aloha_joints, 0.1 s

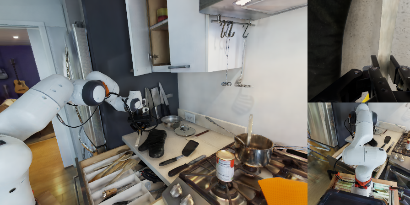R joints 11 56 5 -69 -2 130 -21, 751 204 61, 6 5 -100, -58 82 1, 18. Camera -3 -570 566, 75 61 -24, 61 -79 -9
[0.198, 0.972, 0.085, -1.201, -0.037, 2.268, -0.367, 0.21]

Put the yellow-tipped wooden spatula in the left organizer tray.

[0.199, 0.901, 0.091, -1.287, -0.032, 2.275, -0.362, 0.00]
